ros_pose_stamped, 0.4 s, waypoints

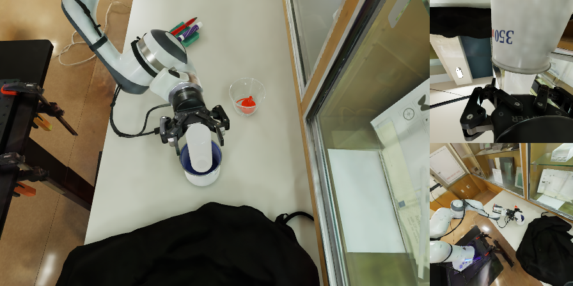R 624 -134 155, 17 -95 25, 98 17 -1, 88. Camera 643 -399 697, 2 45 -89, 100 -6 -1
pose: {position: {x: 0.6244, y: -0.1341, z: 0.1552}, orientation: {x: 0.390, y: 0.470, z: -0.511, w: 0.606}}
gripper: {position: 0.0878}

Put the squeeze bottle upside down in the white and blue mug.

pose: {position: {x: 0.6138, y: -0.0764, z: 0.1948}, orientation: {x: 0.390, y: 0.469, z: -0.511, w: 0.606}}
gripper: {position: 0.0876}
